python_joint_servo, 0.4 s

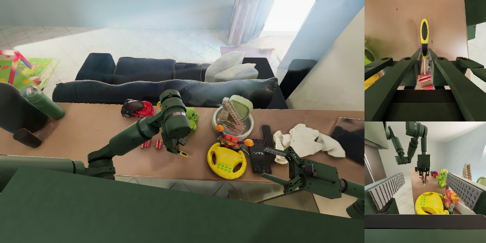R joints 84 -52 68 87 -44 64 -114, 333 -230 177, 19 98 0, 98 -19 0, 85. L joints -110 -114 151 -93 -7 123 40, 387 85 37, 0 0 -100, -95 30 0, 11. Torso joints 344. Base. Head 8 57. Camera 118 12 698, 54 8 -84, 15 -99 0
right.servo_j([1.468, -0.901, 1.178, 1.515, -0.770, 1.124, -1.996])
right.gripper.move(0.085)
left.servo_j([-1.918, -1.997, 2.629, -1.619, -0.124, 2.149, 0.699])
left.gripper.move(0.011)
torso.move(0.344)
base.move(0.000, 0.000, 0.000)
head.move(0.148, 0.998)

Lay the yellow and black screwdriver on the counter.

left.servo_j([-1.940, -2.045, 2.632, -1.606, -0.130, 2.185, 0.678])
left.gripper.move(0.000)
head.move(0.147, 0.996)
